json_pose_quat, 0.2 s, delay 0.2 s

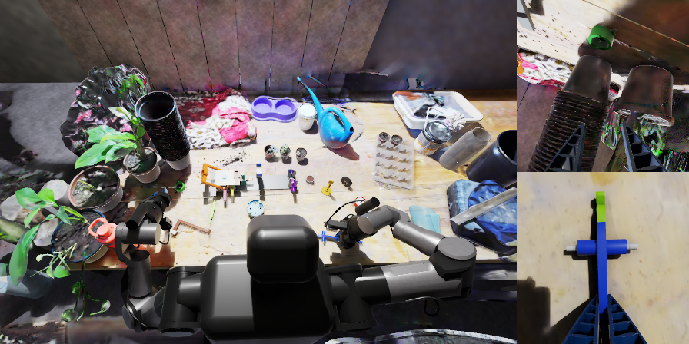R 246 -326 16, 5 26 -96, 98 -19 0, 8. L 406 400 173, 80 3 -60, -25 92 -30, 35. Camera -89 27 1154, 51 -2 -86, -3 -100 1
{"right": {"position": [0.246, -0.326, 0.016], "rotation": [0.085, -0.763, -0.632, -0.105], "gripper": 0.008}, "left": {"position": [0.406, 0.400, 0.173], "rotation": [0.438, -0.184, 0.876, -0.078], "gripper": 0.035}}

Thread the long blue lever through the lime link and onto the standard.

{"right": {"position": [0.244, -0.328, 0.028], "gripper": 0.000}, "left": {"position": [0.406, 0.401, 0.173], "rotation": [0.439, -0.184, 0.876, -0.078], "gripper": 0.036}}
